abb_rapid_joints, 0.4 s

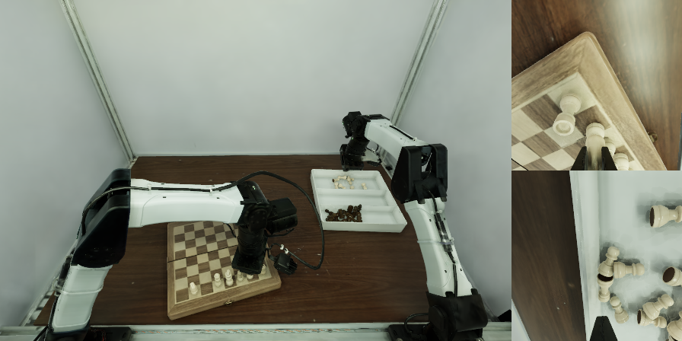R joints 7 145 138 -66 3 100, 556 -344 66, 29 -3 -96, -95 7 -29, 0. L joints -69 123 101 -70 0 36, 148 21 66, -2 3 -100, -97 25 3, 12. Camera -177 6 656, 78 0 -63, -1 -100 -1
T_ROB_R: MoveAbsJ [6.6,145.4,137.9,-65.6,3.0,100.4], vmax, fine, tool0;
T_ROB_R: g_MoveTo 0.0;
T_ROB_L: MoveAbsJ [-68.6,123.1,101.4,-70.2,0.2,35.9], vmax, fine, tool0;
T_ROB_L: g_MoveTo 11.6;

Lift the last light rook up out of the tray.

T_ROB_R: MoveAbsJ [6.7,145.7,133.3,-60.9,2.7,99.4], vmax, fine, tool0;
T_ROB_L: MoveAbsJ [-68.2,121.7,99.3,-66.8,1.3,36.7], vmax, fine, tool0;
T_ROB_L: g_MoveTo 0.0;
